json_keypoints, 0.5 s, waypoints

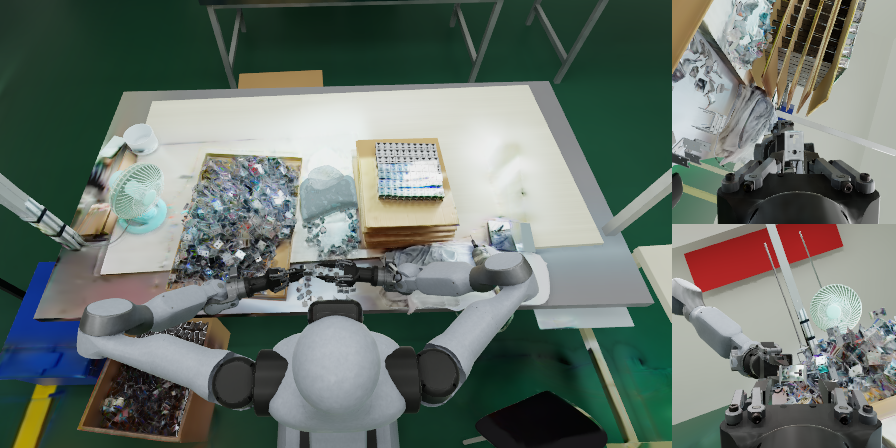R 382 46 162, 11 99 5, 94 -9 -32, 54. L 375 101 167, 25 -97 -2, 32 6 94, 21. Camera -135 -1 1319, 52 -1 -86, -3 -100 -1
{"right": {"points": [368.3, -73.2, 156.4, 346.8, 49.2, 174.3, 416.3, 42.7, 150.3]}, "left": {"points": [344.3, 216.6, 169.3, 381.4, 101.9, 185.9, 368.1, 99.3, 147.3]}}

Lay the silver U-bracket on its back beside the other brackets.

{"right": {"points": [369.8, -72.6, 153.5, 349.0, 49.7, 172.6, 418.3, 43.1, 149.0]}, "left": {"points": [344.0, 215.6, 165.7, 377.3, 100.1, 173.1, 370.7, 98.7, 154.2]}}
